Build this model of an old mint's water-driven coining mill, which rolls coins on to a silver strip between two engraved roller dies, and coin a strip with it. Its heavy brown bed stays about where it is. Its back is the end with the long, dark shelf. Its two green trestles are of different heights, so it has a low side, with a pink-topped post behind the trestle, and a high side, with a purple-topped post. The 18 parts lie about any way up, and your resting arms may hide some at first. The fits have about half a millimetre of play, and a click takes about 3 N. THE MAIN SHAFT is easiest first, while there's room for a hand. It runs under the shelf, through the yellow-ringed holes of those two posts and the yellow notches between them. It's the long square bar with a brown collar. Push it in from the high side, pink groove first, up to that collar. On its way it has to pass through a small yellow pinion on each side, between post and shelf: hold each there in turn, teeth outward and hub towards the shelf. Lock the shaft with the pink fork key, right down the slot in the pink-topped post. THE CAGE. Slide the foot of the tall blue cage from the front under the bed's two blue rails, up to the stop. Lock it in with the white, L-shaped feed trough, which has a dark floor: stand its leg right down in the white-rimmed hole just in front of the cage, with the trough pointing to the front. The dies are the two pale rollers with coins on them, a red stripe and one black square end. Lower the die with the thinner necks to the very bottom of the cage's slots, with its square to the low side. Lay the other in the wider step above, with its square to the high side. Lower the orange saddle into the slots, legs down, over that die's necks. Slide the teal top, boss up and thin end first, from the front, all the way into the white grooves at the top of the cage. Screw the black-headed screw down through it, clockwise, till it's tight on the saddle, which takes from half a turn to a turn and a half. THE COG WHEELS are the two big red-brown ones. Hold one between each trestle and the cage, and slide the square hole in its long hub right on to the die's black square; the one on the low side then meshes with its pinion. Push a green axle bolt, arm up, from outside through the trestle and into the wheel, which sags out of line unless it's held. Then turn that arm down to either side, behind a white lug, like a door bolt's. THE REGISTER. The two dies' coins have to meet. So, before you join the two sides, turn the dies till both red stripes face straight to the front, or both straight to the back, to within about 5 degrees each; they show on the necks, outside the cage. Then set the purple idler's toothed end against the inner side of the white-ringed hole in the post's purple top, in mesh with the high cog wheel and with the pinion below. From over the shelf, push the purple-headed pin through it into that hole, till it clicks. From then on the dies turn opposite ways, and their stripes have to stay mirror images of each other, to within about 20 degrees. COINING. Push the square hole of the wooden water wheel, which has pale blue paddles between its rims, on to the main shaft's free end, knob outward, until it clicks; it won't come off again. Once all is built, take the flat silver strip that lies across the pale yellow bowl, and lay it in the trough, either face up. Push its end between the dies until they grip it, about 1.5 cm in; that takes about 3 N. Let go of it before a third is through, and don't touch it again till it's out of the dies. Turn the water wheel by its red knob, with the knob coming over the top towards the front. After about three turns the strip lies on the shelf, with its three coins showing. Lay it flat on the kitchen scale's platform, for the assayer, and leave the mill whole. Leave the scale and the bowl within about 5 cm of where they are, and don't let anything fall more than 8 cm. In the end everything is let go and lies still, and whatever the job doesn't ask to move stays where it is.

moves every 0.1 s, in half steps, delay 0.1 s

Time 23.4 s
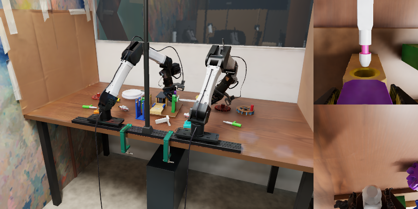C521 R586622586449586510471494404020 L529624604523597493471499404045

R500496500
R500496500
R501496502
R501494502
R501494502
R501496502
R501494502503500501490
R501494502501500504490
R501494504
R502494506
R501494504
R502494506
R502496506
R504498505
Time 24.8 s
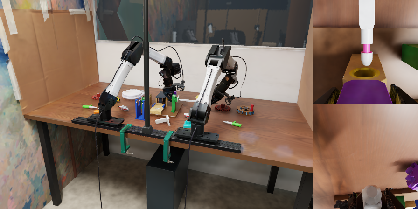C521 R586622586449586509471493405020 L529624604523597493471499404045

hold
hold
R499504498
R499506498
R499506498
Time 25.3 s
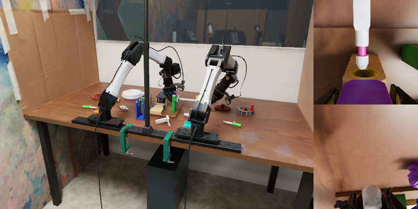C521 R586621587449585510471495404020 L529624604523597493471499404045

R499506498
R499504498
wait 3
R497502497
R497502497501500497490
R492502496
R490502495
R490500495
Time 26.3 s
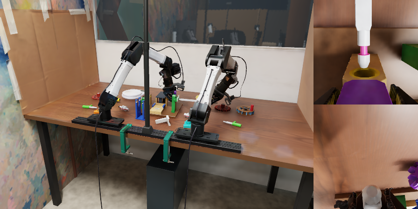C521 R586622587449585510472494404020 L529624604523597493471499404045

R489496498
R485494499
R483492500
R481492500
R482492502
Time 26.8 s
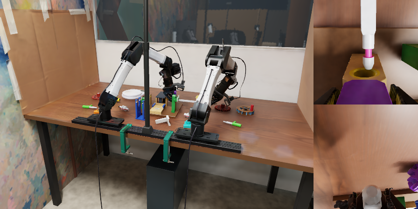C521 R585623587449585509472494404020 L529624604523597493471499404045

R482490502
R482488504
R482488504
R482488504
R482488504
R482488504
R484486502
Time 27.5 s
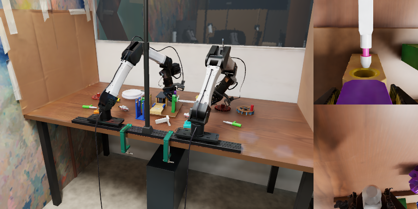C521 R585624587449586510471494404020 L529624604523597493471499404045

R484486504
R484492504
R485496505502502506490
R485498505502500506490
R487498505503500508490
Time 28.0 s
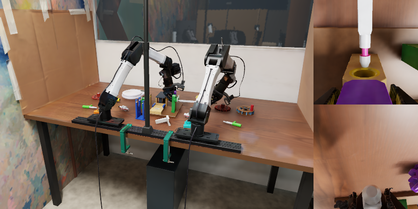C521 R585623587452587510470495405020 L529624604523597493471499404045

R487498505503500508490
R485498505503500508490
R485498505503500508490
R485498505503500508490
R485498505503500508490
R485498505503500508490
R485498505503500508490
R493496505502500506490
R501496504501502504490
R507496502503502501490
R507496502
R511498500
R516500498500502500490
R516502498
R515498499501500504490
R512496498503500508490
R513496500503500508490
R513496500503500508490
R514496503504500505490
R514496503504500505490
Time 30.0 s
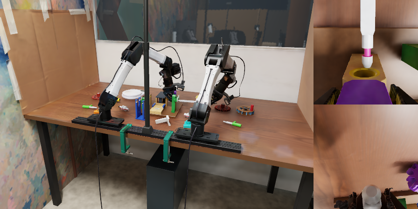C521 R585622586452587509470494405020 L529624604523597493471499404045

R514498503504500505490
R514498503504500505490
R514502503506500504490
R515506501
R515510499
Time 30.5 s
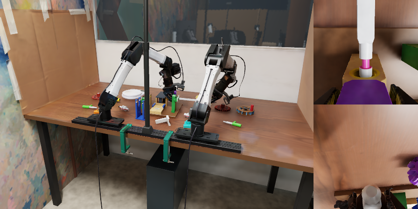C521 R584621587449585511471495405020 L529624604523597493471499404045

R515506499
R514504497
R511504496
R509506497
R505504496
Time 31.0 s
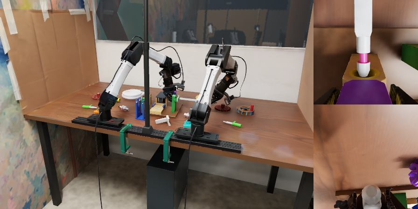C521 R585621587448585512471496405020 L529624604523597493471499404045

R505504496
R505504496
R505504496
R505504496
R505504496
R503504497
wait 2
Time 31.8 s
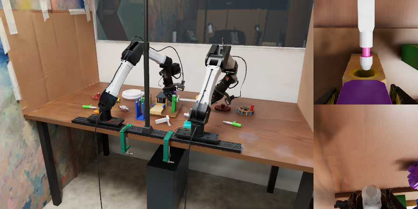C521 R586622587449585511471495404020 L529624604523597493471499404045

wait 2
R496500501
R494500502498502501490
R494500502
R494500502
R494500502
R494500502
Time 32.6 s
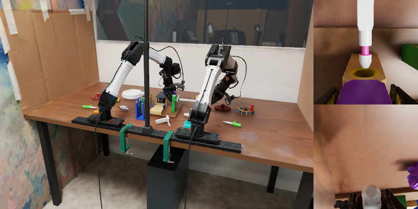C521 R586622587450586511470495405020 L529624604523597493471499404045

R490500502
R486498503
R485500501
R480498499
R478500497
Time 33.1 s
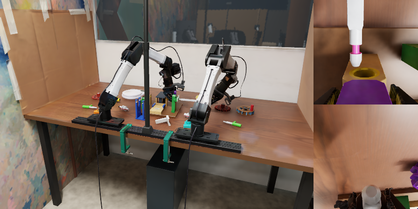C521 R586622587450586512469495405020 L529624604523597493471499404045

R475500496
R480498497
R481496500
R481494500
R483494500
R483494500
R481494500
R483494500
R483494500
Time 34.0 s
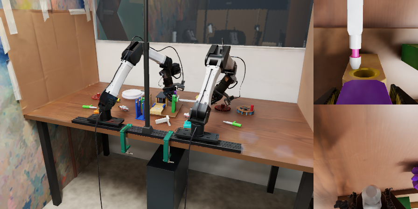C521 R586623587450586511468494405020 L529624604523597493471499404045

R483494500
R484492502
R484492502
R486492503
R486494503
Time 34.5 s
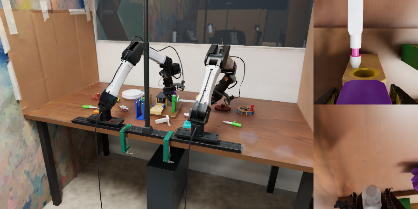C521 R586623587452587511468494406020 L529624604523597493471499404045

R486496503
R486498503
R486496503
R486496503
R486498503
R486496503
R486498503
R486496503
R486496503
R494498502501498504490
R500498500501500504490
R506498500501500502490
R506500500
R510500498
R516500496500502500490
R514498497501500502490
R511494496502498506490
R511494496
R513494500504498505490
R514496503506498504490
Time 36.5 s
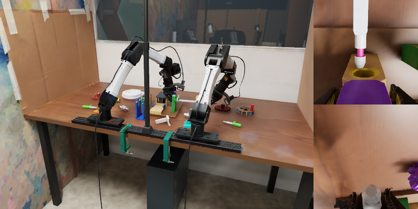C521 R585623586452587510468493406021 L529624604523597493471499404045

R514496503506498504490
R514496503506498504490
R514496503506498504490
R515498505505500502490
R517504505
R517508500
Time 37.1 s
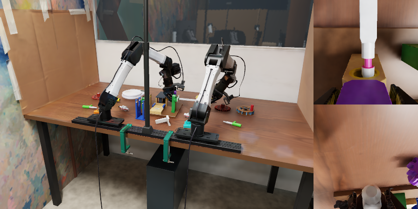C521 R584621587449585511471495405021 L529624604523597493471499404045

R515508499
R515506499
R513506500
R510504498
R508504497
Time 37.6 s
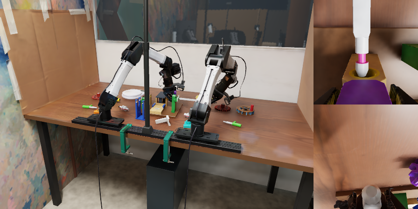C521 R585621587448585512470495405021 L529624604523597493471499404045

R505504496
R505504496
R503504497
R503502497
hold
hold
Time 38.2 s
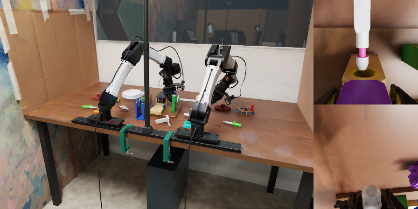C521 R586622587450586511470494405021 L529624604523597492471499404045

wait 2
R496500501
R492500503
R492500503
R492500501
R491500499
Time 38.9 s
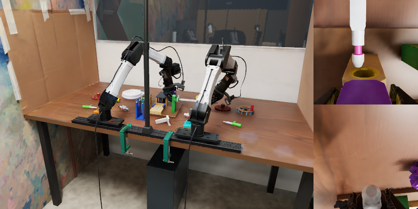C521 R586622587450586511469494405021 L529624604523597492471499404045

R491500499
R487498498499496503490
R483498500
R484498502
R482498502
R479500501
R477502502
R479502501
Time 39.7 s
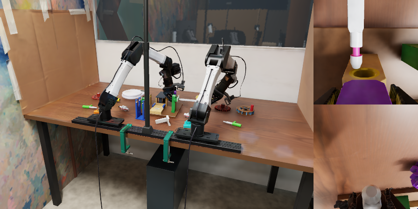C521 R586622587450586511469494405021 L529624604523597492471499404045

R478500499
R480500499
R480500499
R480500499
R480500499
R482500498
R482500498
R483498500
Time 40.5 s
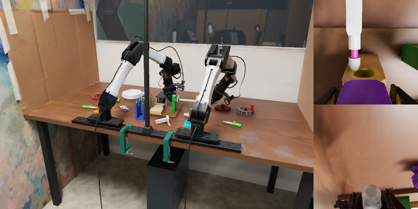C521 R586622588451586511469494405021 L529624604523597492471499404045

R484498502
R485496501
R485496501
R485496501
R485496501
R486496503
R486496503
R486494503
R486494503
R494494500503498503490
R500492500502498506490
R495488498502498506490
R489484498504496505490
R489484500504496505490
R489486498503496508490
R490486502495498508490
R491484503487498511490
R497490514498498507490
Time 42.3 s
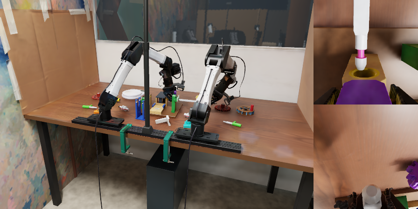C521 R584622586449586507468489406021 L529624604523597492471499404045

R518504519511500500490
R529504511522504496490
R531508504527504492490
R529498492521504493490
R535486490515502488490
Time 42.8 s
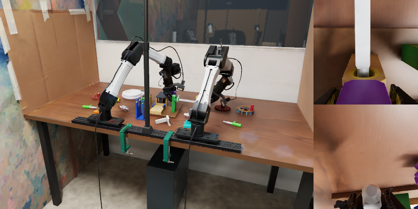C521 R580625589446584511471494405020 L529624604523597492471499404045

R535484485499502492490
R532486484486500497490
R533482486482500496490
R535486492482500498490
R533494497497500499490
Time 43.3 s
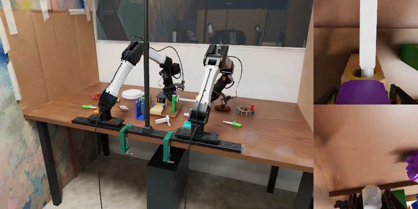C521 R580622587447584506470488405020 L529624604523597492471499404045

R530496502511500496490
R530494506525500493490
R531490508533502492490
R530482506523502492490
R530482506512502491490
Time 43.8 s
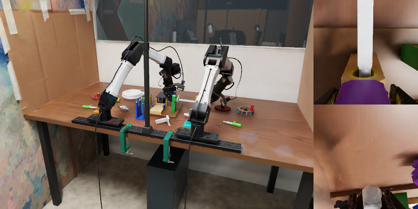C521 R580623588447584511471494404020 L529624604523597492471499404045

R530488500501502496490
R532490495494504496490
R533490497495504493490
R530494500500502494490
R529500502500502494490
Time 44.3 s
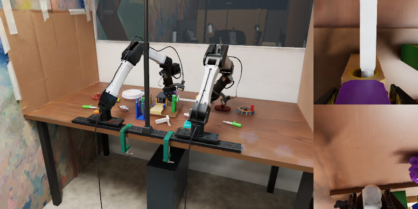C521 R580622587447584510471493405020 L529624604523597492471499404045

R530502502499504492490
R530502502499504492490
R530500502500504494490
R532500501502504493490
R532500501502502493490
R530500502502502493490
R525500504
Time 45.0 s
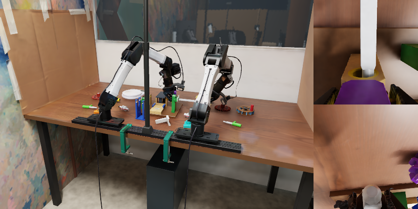C521 R580622588449585510471493405020 L529624604523597492471499404045

R519502500
R512504498
R506504498
hold
hold
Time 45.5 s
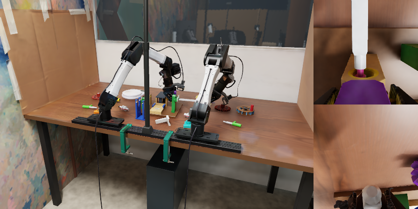C521 R583622588450586511471495405020 L529624604523597492471499404045

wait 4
R497502503499500503490 L501500502
R491502505 L499502503503500501490
R488502502498498505490
R487500500
R487500500
R488498502
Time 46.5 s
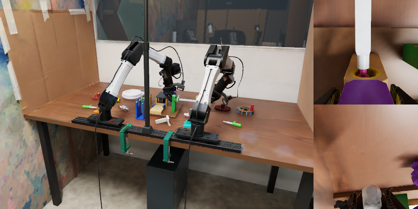C521 R583623588448585510471493405020 L529624604523597493471500404045

R489498500
R492498501
R485498501
R481496500
R479496501
R477496502
R474498503
R474498503
R475498501
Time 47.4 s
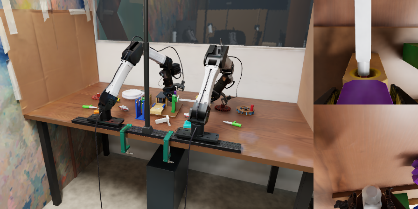C521 R581623588448585509471493404020 L529624604522597493471500404045

R479498501
R480498499
R482498498
R482498498
R484498497
R484498497
R487496498
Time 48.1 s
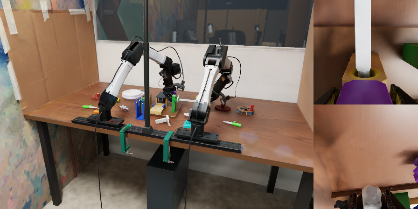C521 R580623589448585509471492405020 L529624604522597493471500404045

R489494498
R489492500
R489494500
R491494503
R491494503
